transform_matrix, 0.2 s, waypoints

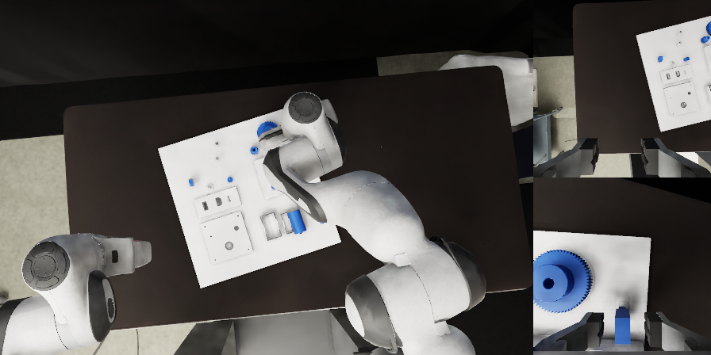R 635 -80 34, 0 0 -100, 28 -96 0, 36. L 381 350 291, 1 2 -100, -3 -100 -2, 37. Camera 402 23 1285, 10 -1 -99, -10 -99 0
right matrix: 0.961 0.277 0.002 0.635 0.277 -0.961 0.000 -0.080 0.002 0.001 -1.000 0.034; gripper: 0.036
left matrix: 0.999 -0.030 0.011 0.381 -0.030 -0.999 0.016 0.350 0.010 -0.017 -1.000 0.291; gripper: 0.037

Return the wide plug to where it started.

right matrix: 0.960 0.278 -0.005 0.629 0.278 -0.961 -0.003 -0.080 -0.006 0.001 -1.000 0.070
left matrix: 0.999 -0.030 0.011 0.381 -0.030 -0.999 0.016 0.350 0.010 -0.017 -1.000 0.292
